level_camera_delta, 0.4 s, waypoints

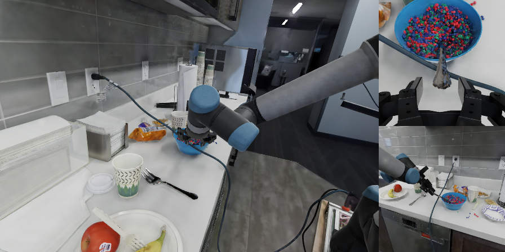R 57 350 694, 2 76 65, 100 0 -4, 44. Camera 460, 4 38 92, 99 -10 0

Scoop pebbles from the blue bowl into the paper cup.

R503516516500500500501
